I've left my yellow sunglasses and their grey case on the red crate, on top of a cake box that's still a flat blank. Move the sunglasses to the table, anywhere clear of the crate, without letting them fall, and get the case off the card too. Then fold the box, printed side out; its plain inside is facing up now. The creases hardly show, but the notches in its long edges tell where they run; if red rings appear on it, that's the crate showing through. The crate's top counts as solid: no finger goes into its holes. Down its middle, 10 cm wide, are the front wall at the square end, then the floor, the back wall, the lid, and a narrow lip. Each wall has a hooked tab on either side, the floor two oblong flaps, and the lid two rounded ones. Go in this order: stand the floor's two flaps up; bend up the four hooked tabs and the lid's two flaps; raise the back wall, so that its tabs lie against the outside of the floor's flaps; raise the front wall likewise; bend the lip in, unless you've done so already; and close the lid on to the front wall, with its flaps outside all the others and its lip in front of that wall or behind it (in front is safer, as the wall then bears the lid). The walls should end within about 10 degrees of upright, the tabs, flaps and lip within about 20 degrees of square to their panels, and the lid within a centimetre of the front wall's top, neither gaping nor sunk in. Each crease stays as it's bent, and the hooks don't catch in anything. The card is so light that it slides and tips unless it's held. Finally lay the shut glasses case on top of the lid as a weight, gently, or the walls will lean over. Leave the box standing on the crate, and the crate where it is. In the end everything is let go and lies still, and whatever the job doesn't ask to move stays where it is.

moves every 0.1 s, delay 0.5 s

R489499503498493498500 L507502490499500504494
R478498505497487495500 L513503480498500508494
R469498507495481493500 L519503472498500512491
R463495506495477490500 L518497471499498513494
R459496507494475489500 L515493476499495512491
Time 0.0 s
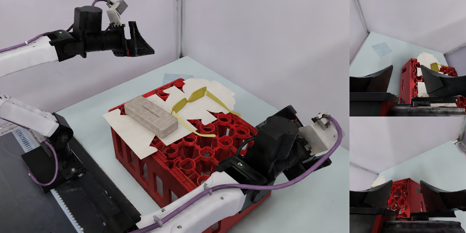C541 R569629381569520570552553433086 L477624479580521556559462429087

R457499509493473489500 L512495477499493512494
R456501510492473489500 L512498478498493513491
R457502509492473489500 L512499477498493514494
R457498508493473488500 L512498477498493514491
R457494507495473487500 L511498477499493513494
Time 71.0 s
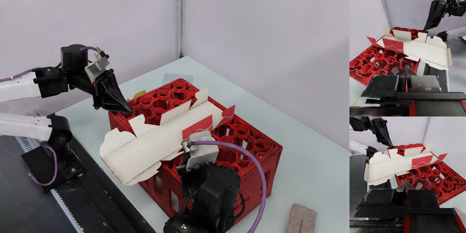C541 R506639374473508596596495527000 L470640422587508451450503413000

R500504500
hold
R500497500
R500497500
R500497500
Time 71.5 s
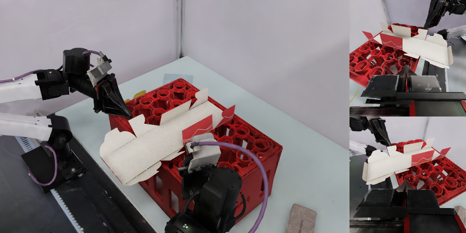C541 R506644374474511596596501526000 L470644422586511450450500413000

R500497500
R500497500
R500497500
R500497500
R500497500
R495498507 L506501494
R490500514 L512502488
R487500518 L515502484
R491502520 L518499487
R499496518499506501500 L518487494499495498500
R502489516499506500500 L516479497499495498500
R502483515500506500500 L515474498499495498500
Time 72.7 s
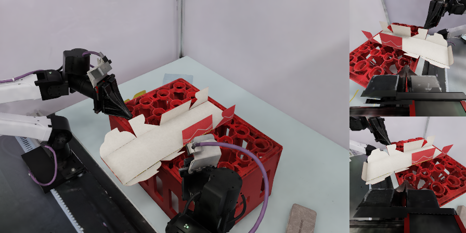C541 R504644375472511595596501529000 L470645419585512449448500414000

R499475515502505499500 L515469495499496498500
R497477513503504499500 L513470494499497497500
R498482511503504499500 L511475495499497496500
R500485510503504499500 L510480497499497497500
R500485510503504499500 L510480497499497496500
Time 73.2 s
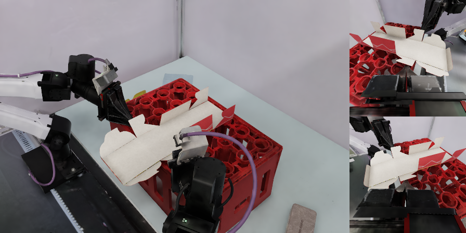C541 R500644381470513595595502530000 L475646414585514448448499415000

R499484510503503499500 L510478496499498496500
R499483510504502499500 L510476496499498495500
R500484508504502499500 L509474498499498494500
R501485506504502499500 L507475499498498493500
R501484504505502499500 L506475501498498493500
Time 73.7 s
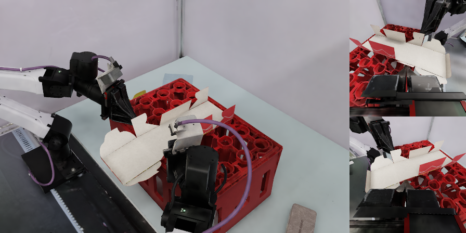C541 R497641384472514595596503528000 L477643411585515449449499414000

R501484503505501499500 L506475501498499493500
R501484503505501499500 L505475500499500493500
R501485502504501499500 L505475500499500492500
R501487502504501499500 L505477500499500493500
R500491501 L503484500499500495500
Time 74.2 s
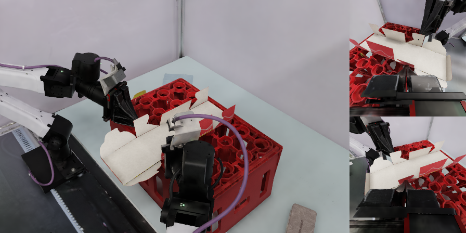C541 R497641386473515595596503527000 L479643410585517451450498413000

R500497501 L502492500
hold
hold
L499502500
hold
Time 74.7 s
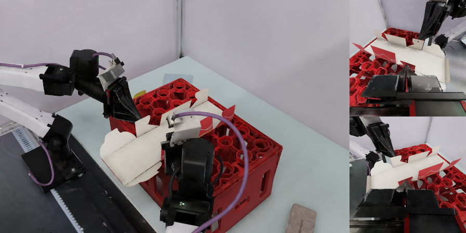C541 R497637386474511596596501526000 L480638410586511451450500413000

hold
L499501499
L499501499
L499501499
hold
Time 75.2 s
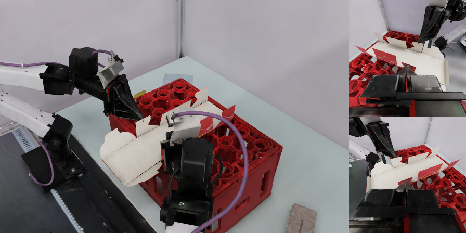C541 R497637387474511596597501526000 L480637410586511451450500413000

hold
R508501490498507499500 L491502509501492502500
R517501480496515499500 L484502519502484504500
R519502466494521499500 L473504524502478506500
R518503455492523499500 L465503525502475507500
R514509463491519500500 L473508521501479508500
R510519472488515500500 L479516516502484510500
R505529480485513500500 L485525511502488512500
R499530480485510500500 L483525505502492510500
R497522478488510500500 L480518499502495507500
R504518481491512499500 L483516501502495506500
